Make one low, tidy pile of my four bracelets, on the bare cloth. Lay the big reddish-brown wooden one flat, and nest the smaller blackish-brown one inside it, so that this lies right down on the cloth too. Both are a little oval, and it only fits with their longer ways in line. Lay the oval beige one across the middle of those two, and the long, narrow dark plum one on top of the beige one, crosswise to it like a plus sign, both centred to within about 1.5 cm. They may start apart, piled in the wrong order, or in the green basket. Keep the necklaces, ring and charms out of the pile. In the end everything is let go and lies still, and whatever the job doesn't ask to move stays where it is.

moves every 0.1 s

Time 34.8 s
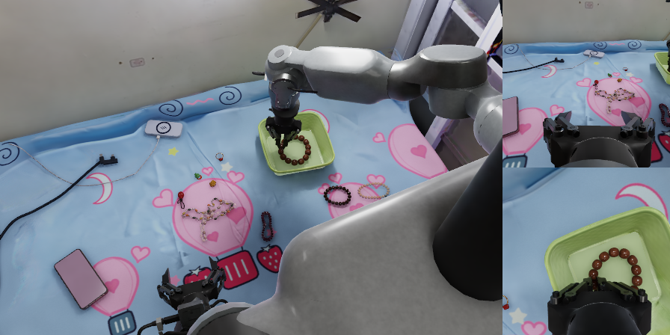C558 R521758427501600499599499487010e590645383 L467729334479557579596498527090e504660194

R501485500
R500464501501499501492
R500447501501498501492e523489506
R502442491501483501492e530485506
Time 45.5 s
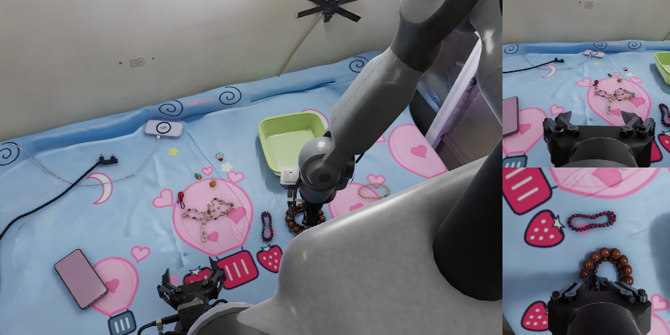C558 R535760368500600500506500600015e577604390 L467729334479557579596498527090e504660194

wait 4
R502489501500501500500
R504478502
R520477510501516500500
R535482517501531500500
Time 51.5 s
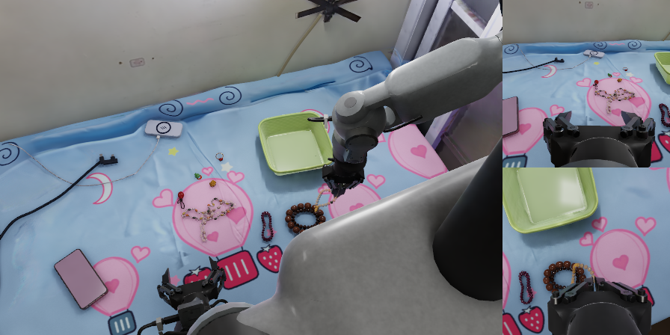C558 R548739377501600501600499496006e624615387 L467729334479557579596498527090e504660194

R444504470498503501496
R459502480e471531502
R472502484499501500495
R488502492
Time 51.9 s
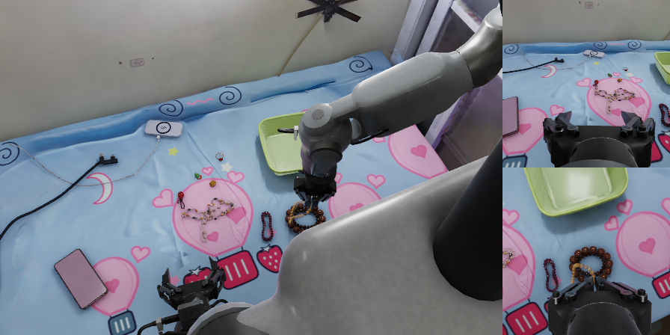C558 R534740371500600500600500493006e613624389 L467729334479557579596498527090e504660194

R495501495e499508499
Re503506498
hold
hold
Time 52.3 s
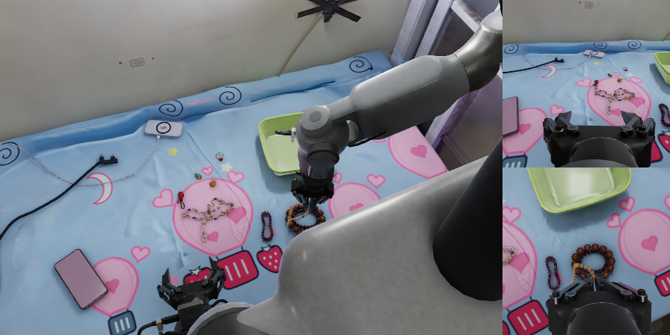C558 R533740370500600500600500493006e613627388 L467729334479557579596498527090e504660194

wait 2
R500508506
R499517512
R505521509e510523492
R512521501e517527488
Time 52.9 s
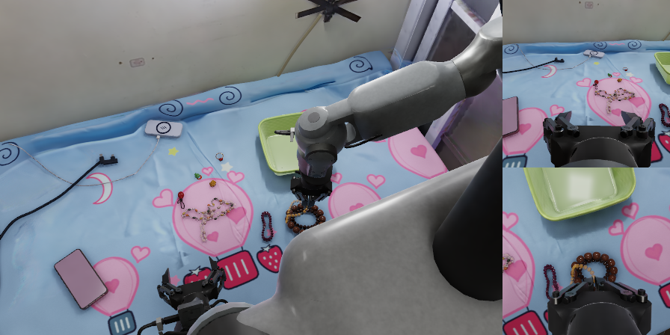C558 R534746374500600501600500494006e614631387 L467729334479557579596498527090e504660194

R517520494
R518518496
R517516498e519516489
R518517498e520518487
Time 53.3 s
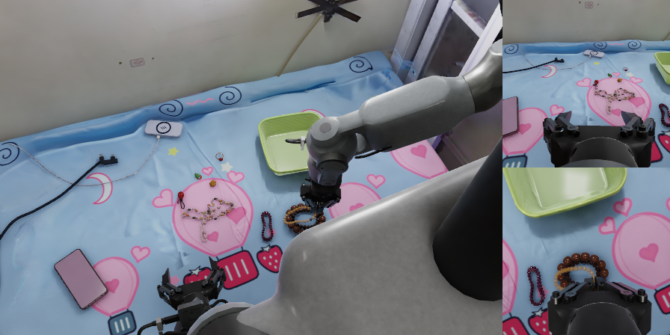C558 R540752373500600501600500494006e620637383 L467729334479557579596498527090e504660194

R516516496
R513514497
R507508499
R504504498e505505496
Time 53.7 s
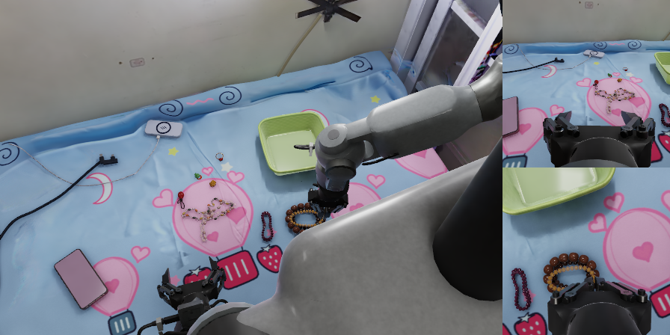C558 R544757372501600500600499493006e624640381 L467729334479557579596498527090e504660194

R500501499500499500514e505507495
R500500499500499501510
R500500499500500501507
hold
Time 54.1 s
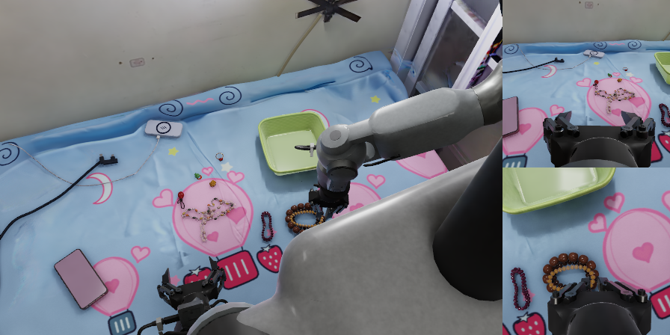C558 R545757372500600500600500494015e625641380 L467729334479557579596498527090e504660194

hold
hold
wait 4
R496492499
R492484498
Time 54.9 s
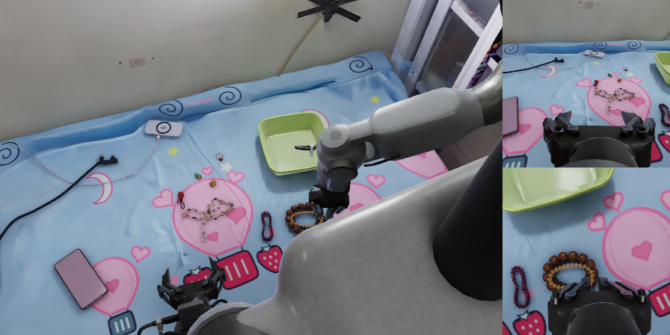C558 R544755371501600500600499494015e624642380 L467729334479557579596498527090e504660194

R469484494500499500500
R450489490500498500500
R438494486500497501500e448520504
R437497485500497501500e447521500
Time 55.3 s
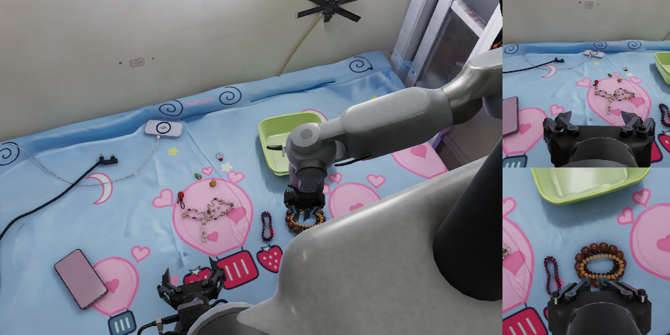C558 R527751368501600500600499496015e610645382 L467729334479557579596498527090e504660194

R441499484
R446499484500497501500
R461499489
R473499492
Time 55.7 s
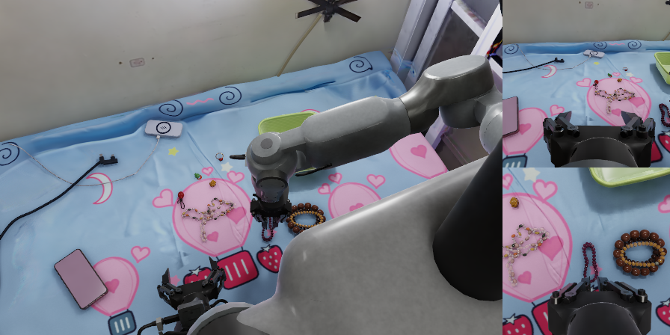C558 R510751363501600500600499499015e594650381 L467729334479557579596498527090e504660194

R488499497
R495499499
hold
hold
R499505504500499500500
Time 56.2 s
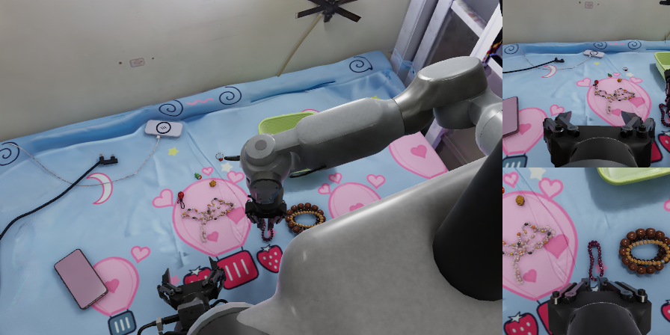C558 R508751363500600500600500499015e592650380 L467729334479557579596498527090e504660194

R499510507
R500516508500497500500
R501521506500496500500
R501518503
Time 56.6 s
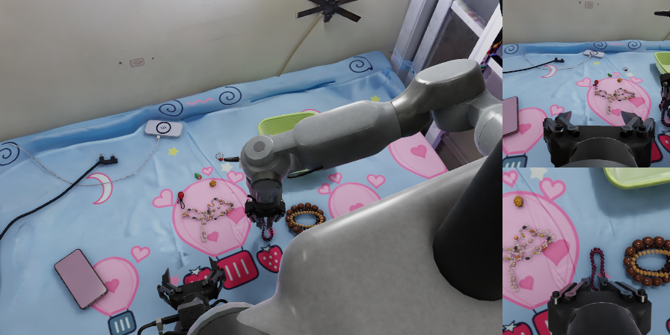C558 R508757366500600500600500503015e591651380 L467729334479557579596498527090e504660194

R501512500500498500500
R500507498500499500495
R500506499500500500495e501508495
R500504499500500500487e501508495
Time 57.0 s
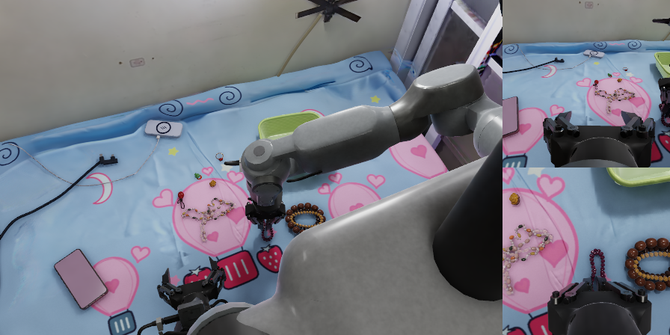C558 R508760366500600501600500504008e591653379 L467729334479557579596498527090e504660194

R500503498499500500490
hold
hold
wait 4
R500494499
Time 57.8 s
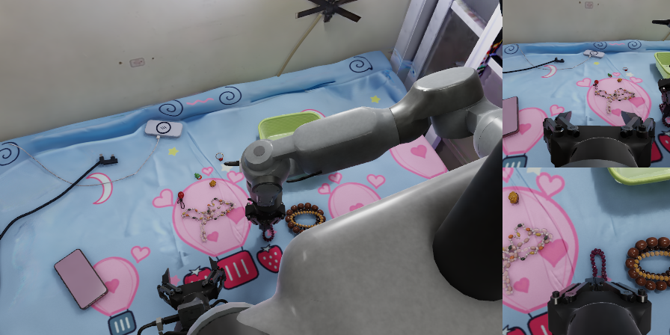C558 R508760366500600500600500504004e592653378 L467729334479557579596498527090e504660194

R500487499
R501468501
R503454504
R521458509501503501498
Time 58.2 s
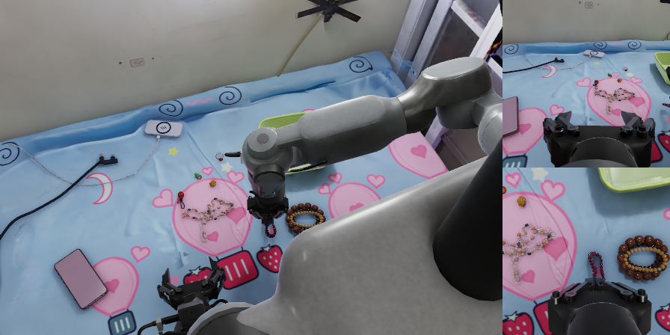C558 R510748365500600499600500503004e596649381 L467729334479557579596498527090e504660194

R541469513501506501498
R554486514500506500498
R554496515500506500498
R540501510500505499498
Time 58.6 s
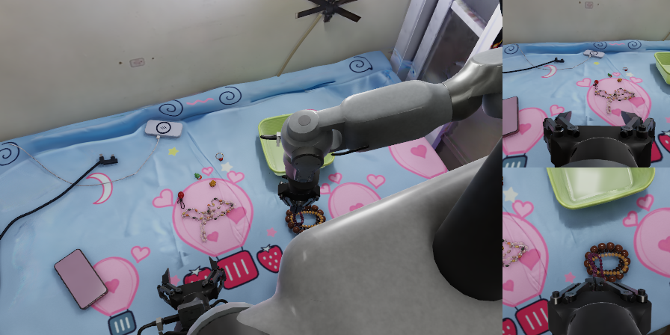C558 R528743370500600499600500496004e613644382 L467729334479557579596498527090e504660194

R528502506500503499498
R512500502
R505500501
hold
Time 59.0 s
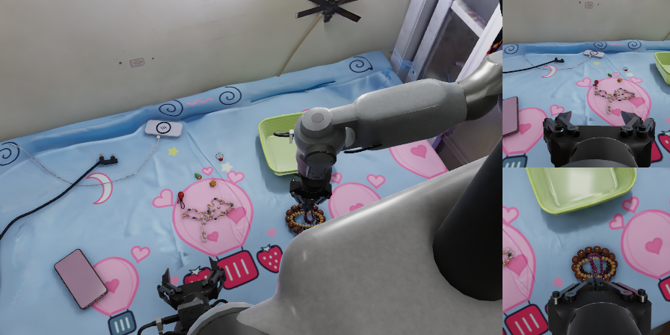C558 R533744371500600499600500494004e618643381 L467729334479557579596498527090e504660194

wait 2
R501508504501506500498
R501517508501512500498
R502520505500508500498
R500517500
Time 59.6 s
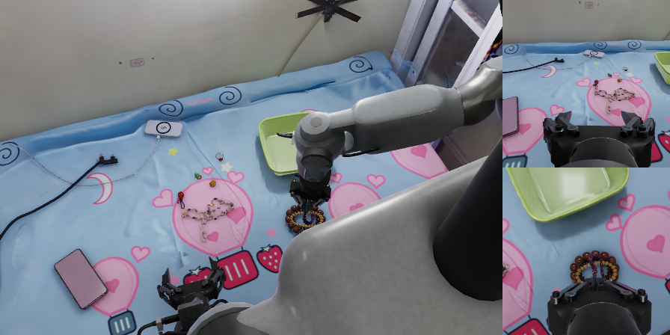C558 R533749373500600500599500484004e618646380 L467729334479557579596498527090e504660194

R499515496
R499515494
R499513494
R500511494
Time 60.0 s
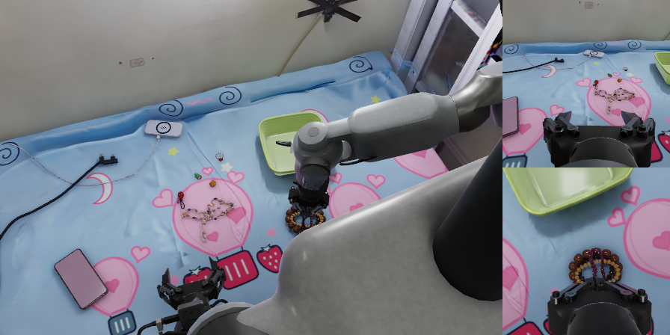C558 R533755371500600500599500484004e617648379 L467729334479557579596498527090e504660194

R500508496
R500507497
R499504499
hold
